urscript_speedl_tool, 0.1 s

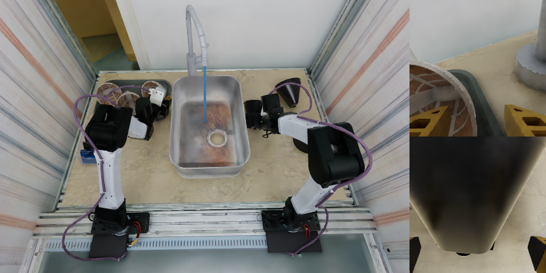R 238 797 522, -3 84 54, 99 8 -7, 93. L -199 786 664, 27 22 94, 94 16 -30, 40. Camera 849, -1 87 49, 100 1 0

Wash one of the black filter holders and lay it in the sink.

speedl(in_tool([0.001, -0.004, 0.048, -0.02, 0.02, 0.03]), a=5) # right
rq_move(0) # right
speedl(in_tool([0.000, 0.000, 0.000, -0.01, 0.00, -0.05]), a=5) # left
rq_move(145) # left
